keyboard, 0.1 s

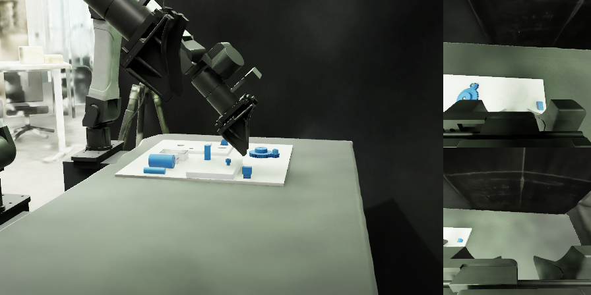R -80 96 809, 74 66 -12, -15 -1 -99, 73. L 50 273 1183, 67 73 -8, -13 1 -99, 47. Camera 333, 0 22 97, 100 0 0

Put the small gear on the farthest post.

L> a1 s6
